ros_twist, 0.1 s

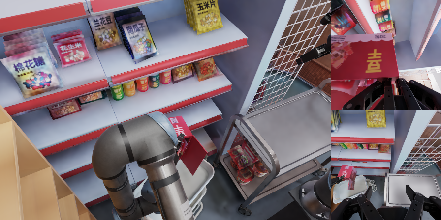R 379 -411 475, 50 1 -87, 2 -100 0, 88. L 481 10 94, 62 -76 -18, -3 -25 97, 13. Camera 10 327 1024, 55 -27 -79, -44 -90 1

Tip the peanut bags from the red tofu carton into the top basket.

right_twist: {linear: {x: 0.000, y: 0.000, z: 0.000}, angular: {x: 0.00, y: 0.00, z: 0.00}}
right_gripper: {position: 0.088}
left_twist: {linear: {x: -0.109, y: -0.062, z: -0.014}, angular: {x: 0.49, y: -0.65, z: -0.25}}
left_gripper: {position: 0.000}
